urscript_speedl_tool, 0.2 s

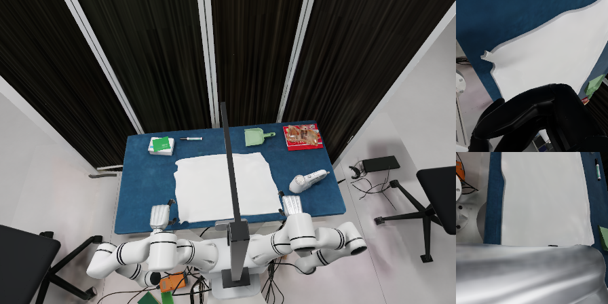R 230 1209 439, -56 74 39, -5 -50 87, 66, tips -26 87 127, -38 139 141, -42 82 97, -58 80 89, -63 82 58. L -274 1207 397, 49 74 46, -5 -50 86, 68, tips 10 81 134, 23 136 147, 29 81 92, 42 77 76, 60 72 74. Camera 1334, -1 86 51, 100 2 0

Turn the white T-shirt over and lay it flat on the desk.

halt
